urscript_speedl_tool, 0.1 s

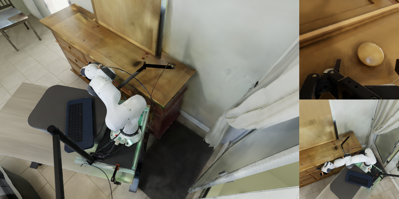R -545 1248 1198, -1 64 77, -71 -54 44, 88. Camera 1071, 0 84 54, 100 0 0

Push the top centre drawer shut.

speedl(in_tool([0.086, 0.003, -0.043, 0.02, 0.14, -0.09]), a=5)
rq_move(0)
